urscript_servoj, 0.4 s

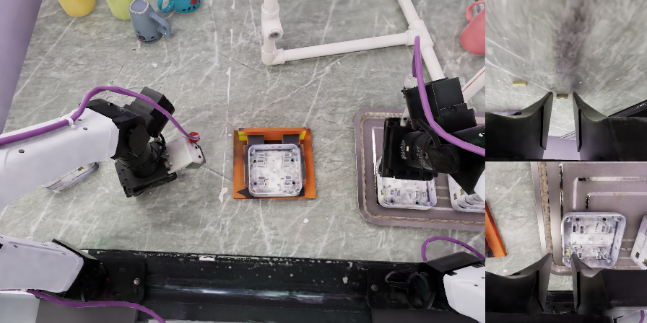R joints 17 66 41 -43 7 18, 214 -251 82, 39 -1 -92, -5 -100 -1, 30. L joints -25 90 43 -46 -2 41, 190 245 14, -1 4 -100, -91 -41 0, 30. Camera -2 7 706, 34 3 -94, 3 -100 -2
servoj([0.2913, 1.1587, 0.7130, -0.7513, 0.1232, 0.3137]) # right
rq_move(165) # right
servoj([-0.4338, 1.5756, 0.7558, -0.7945, -0.0311, 0.7105]) # left
rq_move(165) # left

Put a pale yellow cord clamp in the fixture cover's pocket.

servoj([-0.4260, 1.5744, 0.7503, -0.7888, -0.0309, 0.7099]) # left
rq_move(164) # left
